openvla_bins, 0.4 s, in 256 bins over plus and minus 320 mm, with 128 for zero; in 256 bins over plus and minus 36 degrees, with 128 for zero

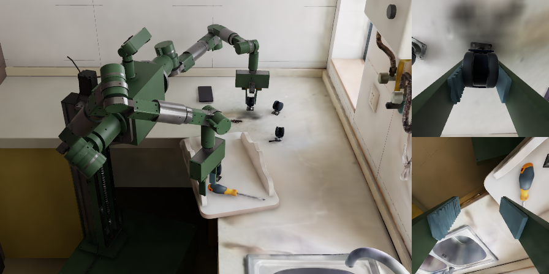R 6 164 1635, 0 83 56, 50 -48 71, 59. L 213 -173 2331, -1 82 57, -100 -4 4, 34. Camera 1226, 0 -83 -56

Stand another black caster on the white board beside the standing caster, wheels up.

128 128 128 128 128 128 174 129 128 126 128 128 128 0
